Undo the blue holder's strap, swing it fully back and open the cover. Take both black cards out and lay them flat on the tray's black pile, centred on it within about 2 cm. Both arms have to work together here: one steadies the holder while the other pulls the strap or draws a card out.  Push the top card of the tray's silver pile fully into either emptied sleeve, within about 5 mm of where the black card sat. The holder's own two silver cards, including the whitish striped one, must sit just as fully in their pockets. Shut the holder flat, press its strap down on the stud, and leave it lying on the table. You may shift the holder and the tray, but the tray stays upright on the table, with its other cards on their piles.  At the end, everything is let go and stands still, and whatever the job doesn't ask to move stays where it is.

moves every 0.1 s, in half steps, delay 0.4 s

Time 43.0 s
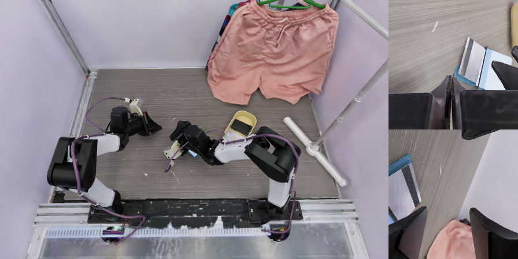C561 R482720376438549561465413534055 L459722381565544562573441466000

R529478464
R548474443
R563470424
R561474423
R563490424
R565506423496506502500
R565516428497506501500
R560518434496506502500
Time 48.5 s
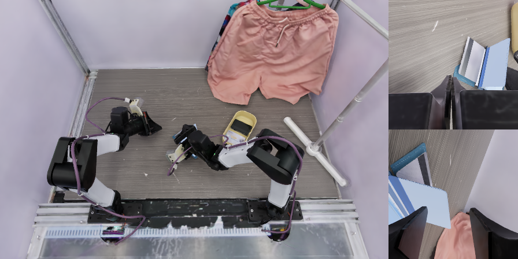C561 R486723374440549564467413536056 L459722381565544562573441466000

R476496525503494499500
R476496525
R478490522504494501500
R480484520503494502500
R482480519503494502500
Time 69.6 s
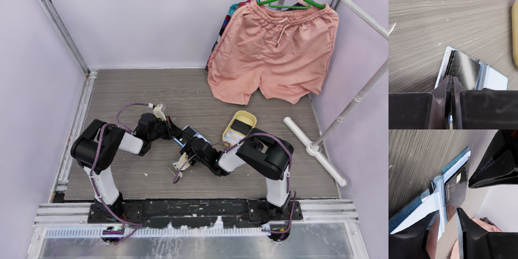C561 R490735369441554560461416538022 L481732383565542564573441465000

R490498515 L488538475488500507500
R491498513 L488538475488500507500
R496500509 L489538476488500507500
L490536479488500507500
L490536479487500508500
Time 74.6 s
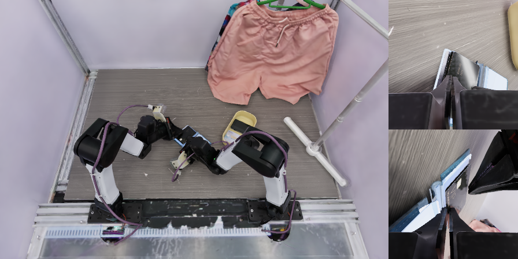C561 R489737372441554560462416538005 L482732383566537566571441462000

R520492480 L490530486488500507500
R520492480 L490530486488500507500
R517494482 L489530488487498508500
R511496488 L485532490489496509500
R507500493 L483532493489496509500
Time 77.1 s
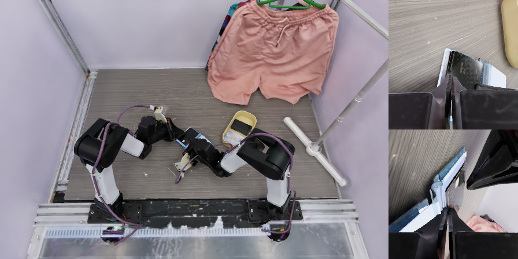C561 R492735369441553561463415538004 L484732381569537562569439460000

R499504497 L487514501496498507500
R499504497 L489514502496498507500
R499504497 L489514502496498507500
R499504497 L487514501496498507500
R498504499 L486514503496496507500
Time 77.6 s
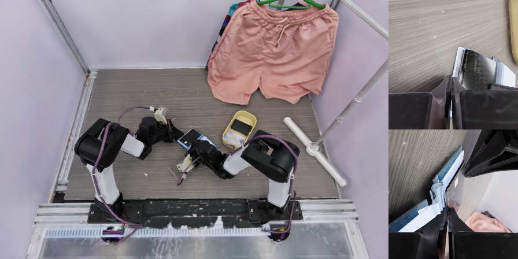C561 R495734367441553561463415538004 L483734380567540562571440463000

R499504497 L486514503496496507500
R498504499 L488514504496496507500
R498504499 L486514503496496507500
R498504499 L486514503497496508500
R498504499 L485514504497496508500
R498504499 L485514504496496507500
R498504499 L485514504496496507500
R498504499500498500517 L485514504496496507500
R497504501500500500517 L486514503497496508500
R497502501500500500515 L486514503497496508500
R489494505 L488512504498496506500
R488494507 L485514504498496506500
R488494507 L488512504498496506500
R488494507 L489512502498498506500
R488494507 L489512502498498506500
R489494505 L489512502498498506500
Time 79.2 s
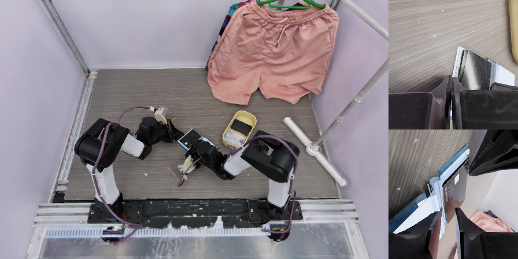C561 R496735366442554561462416539019 L483734380567540562571440463000

R492494504 L489512502498498506500
R492494504 L489512502498498506500
R494494506 L489512502498498506500
R494494506 L489492502498498506500
R494494506 L489476502498498506500
R492494504 L489468502498498506500
R494494506 L498464499
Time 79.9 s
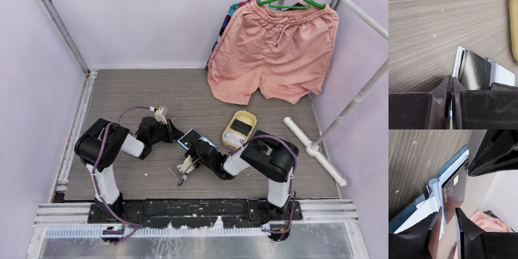C561 R495735366443554561462416539019 L483734380567541562571440463000

R497494501 L508460498
R503496499 L517456499507500497500
R501496498 L517454504509498494500
R501496498 L522456503510500492500
R501496498 L526456501511502491500
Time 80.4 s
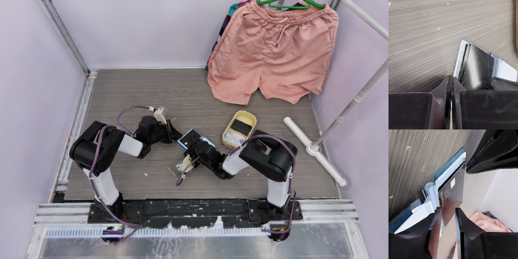C561 R494735367442554561463416539019 L481734378564547561574442467000

R503496499 L531456497509502489500
R503496499 L533456493511504488500
R503496499 L533456493509504487500
R501496498 L533458493507506486500
R503496499 L533456493508508484500
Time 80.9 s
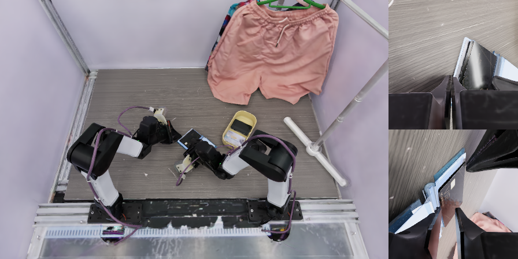C561 R494735367442554561463416539019 L480735377560550562577445470000

R501496498 L532458495508510484500
R503496499 L533458493508510484500
R501496498 L533456493507510483500
R503496499 L532458495508510484500
R500496500 L529460500507510486500
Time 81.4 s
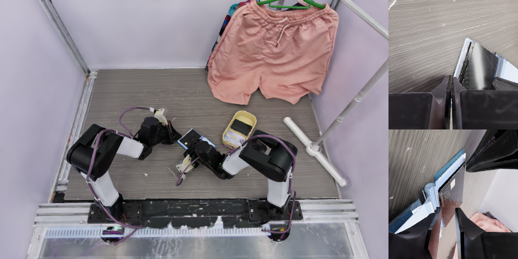C561 R494735367442554561463416539019 L480734377558550564579446471000

L527460503509508487500
R499496502 L526460505509508487500
R499496502 L524460507511508488500
R496496502 L522462507511508488500
R496496502 L521466509509506489500
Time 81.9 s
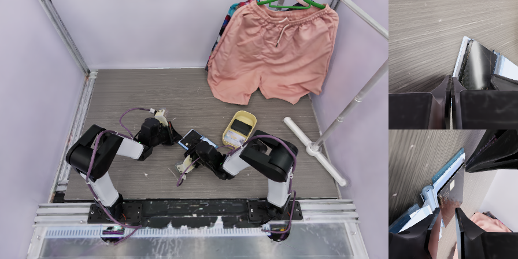C561 R495735367442554561462416539020 L481734376558551563579445471000

R494498501 L518470509509506489500
R494498501 L516474508508504491500
R493498500 L513478509507504493500
R494498501 L506486509507500497500
L476500532506486506500
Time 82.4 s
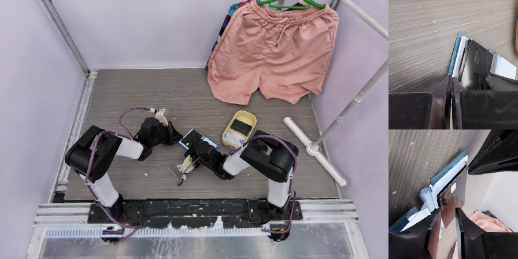C561 R495735367443554561462416539020 L482733375560549563577444470000

L466506540505480511500
L466508537505480511500
L468512529502482511500
L473516518502484511500
L481516511501488510500
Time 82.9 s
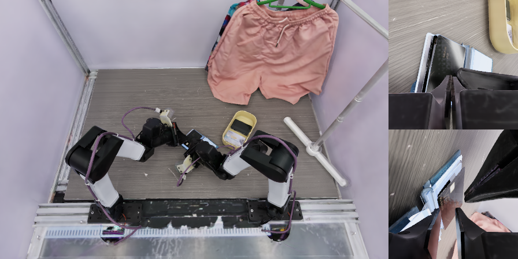C561 R494735367441553561463415538020 L489728371571542556568438461000

L486514507502492508500
L490512501498496506500
L494510498
L498508496
L501504496
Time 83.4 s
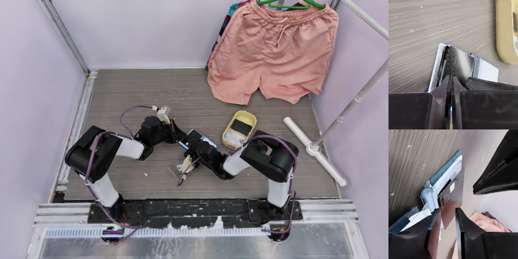C561 R494735367441553561463415538020 L486728375566543561572440464000

R501504498 L501502496
R501504498
R501504498
R503506499498496499500 L502508497
R506506499498492499500 L504516498500498500500
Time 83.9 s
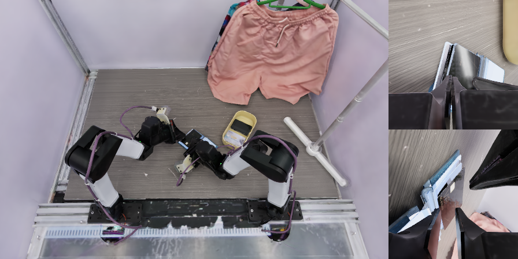C561 R494734367441553561463415538020 L485729376564545562574442466000

R504508498498490499500 L504524498
R507508497499490497500 L505530496500496500500
R507506497501492498500 L503528495
R509506497 L503526492
R509506497 L507526490499496497500
R509506497 L508528488
R509506497 L507532486
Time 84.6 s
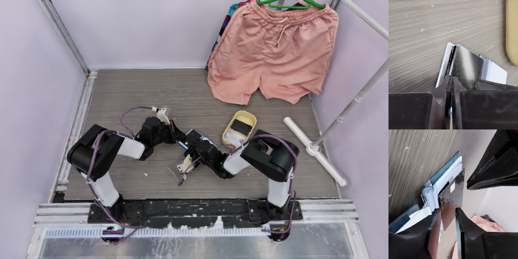C561 R493734367439553559462415538020 L485731377563545563574442466000

R509506497 L508534484494496498500
R507504497 L507534483494496498500
R504504498 L504534483493496500500
R502504497 L501534481492498502500
R501504498 L499534480489498502500
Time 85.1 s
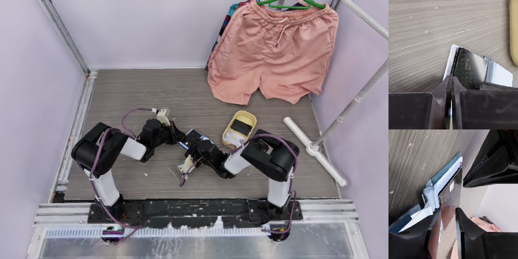C561 R494735367438553558461415536020 L485733377562542566574443466000

R501504498 L499534480489498502500
L497534479489498502500
L497534479488498504500
L497534479488500504500
L497532479488500504500
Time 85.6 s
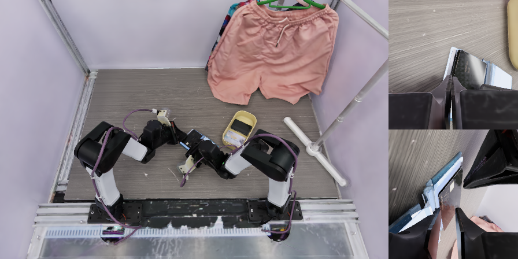C561 R495735367438553558461415536020 L486733378562540567574442466000

L498532482488502504500
L498530482488502507500
L498530482488504507500
L496530481488504507500
L496530481488504507500
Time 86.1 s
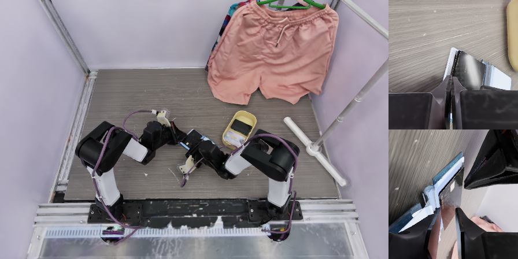C561 R495735367438553558461415536020 L486733378561539569574441467000

L496530481488504507500
L495530482487504508500
L495530482487504508500
L495530482487502508500
L497528483490502508500
L497526483490502508500
L496526485490502508500
L496526485490502508500
L496526485490502508500
L496526485490502508500
L496526485490502508500
L496526485490502508500
L496526485490502508500
L496526485490502508500
L496526485490502508500
R501498498 L496526485490502508500
L496526485490502508500
R502498497 L496526485490502508500
R503500495 L496526485490502508500
R503500495 L497526483490502508500
R503500495 L496526485490502508500
R503500495 L496526485490502508500
R503500495 L496526485490502508500
R505500496 L496526485490502508500
R505500496 L496526485490502508500
R505500496 L496526485490502508500
R505500496 L496526485490502508500
R505500496 L496526485490502508500
R505500496 L496526485490502508500
R505500496 L496526485490502508500
R504500498 L496526485491502506500
L496526485490502508500
L496526485490502508500
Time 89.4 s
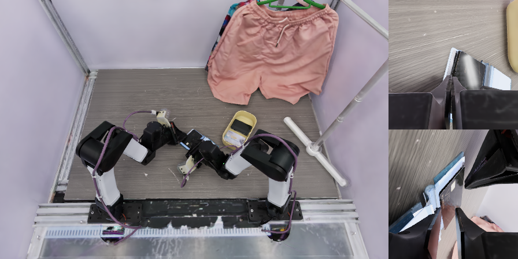C561 R495735366438553558461415536020 L486733378561538569574441467000

L496526485490502508500
R501502498 L496526485491502506500
R501504498 L496526485490502508500
R502506497498500499492 L496526485490502508500
R505508496500500500492 L496526485490502508500
R505508496500502500488 L496526485490502508500
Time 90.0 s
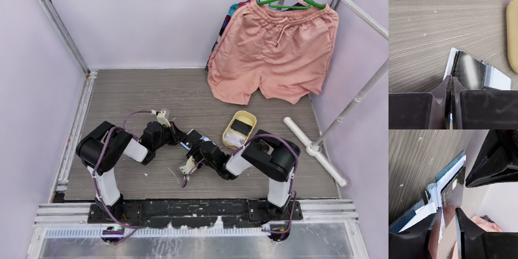C561 R495735366438553558461415536020 L486733378561538569574441467000

R501506498502502501494 L496526485491502506500
R500504500502502501492 L496526485490502508500
R500506500 L496526485490502508500
R500506500 L496526485490502508500
R499506502 L496526485490502508500
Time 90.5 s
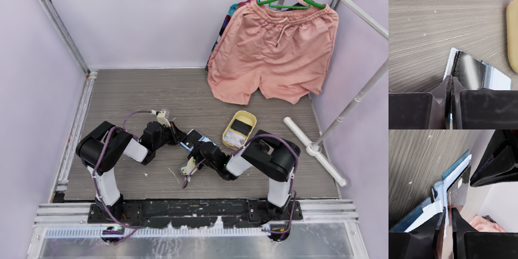C561 R496736365438554557460416537007 L486733378561538569574441467000

R499504502 L496526485490502508500
R499504502 L496526485490502508500
R499504502 L496526485491502506500
R501504503 L496526485490502508500
R501504503 L496526485490502508500
R501504503 L496526485490502508500
R501504503 L496526485490502508500
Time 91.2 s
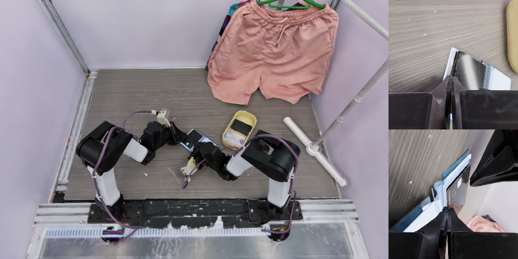C561 R496736365439554558460416536002 L486733378561538569574441467000

L496526485490502508500
L496526485490502508500
L496526485491502506500
L496526485491502506500
L496526485490502508500
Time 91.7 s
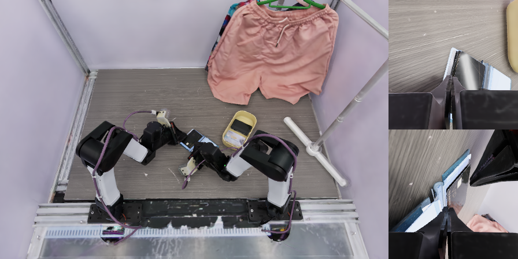C561 R496736365439553558461415536002 L486733378561538569574441467000

L496526485491502506500
L496526485490504508500
R502500494 L496526485490504508500
R508498491 L497526483491504506500
R512496489 L497526483491502506500
R517494485 L496526485490502508500
R517494485 L496526485490504508500
R521492483 L496526485491504506500
R524492482 L496526485490502508500
R521492483 L496526485490502508500
R522490481 L496526485490502508500
R521490483 L496526485491502506500
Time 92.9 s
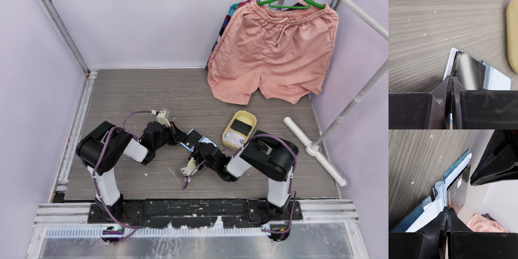C561 R497736365438553559461415536002 L486733378561538569574441467000

R518490483 L496526485491502506500
R513490487 L496526485490502508500
R509490489 L496526485490502508500
R508490491 L496526485490502508500
R508490491 L496526485491502506500
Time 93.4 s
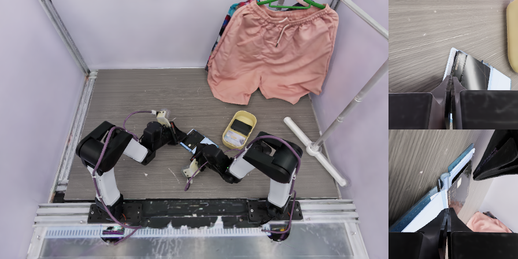C561 R499736363439553558461415536002 L486733378561538569574441467000

R508490491 L496526485490502508500
R507492493 L496526485490502508500
R504492498 L496526485490502508500
R502494501 L496526485491502506500
R501494503 L496526485490502508500
R499494504 L496526485491502506500
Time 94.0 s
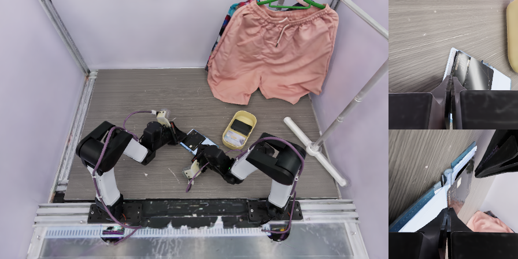C561 R500736362439554558460416537002 L486733378561538569574441467000

R498494503 L496526485491502506500
R498494503 L496526485490502508500
R498494503 L496526485491502506500
R498494503 L496526485491502506500
R498496503 L496526485490502508500
R498496503 L496526485490502508500
R498496503 L496526485490502508500
R505494496 L496526485491502506500
R512492489 L496526485490502508500
R519490482 L496526485490502508500
R520488480 L496526485491502506500
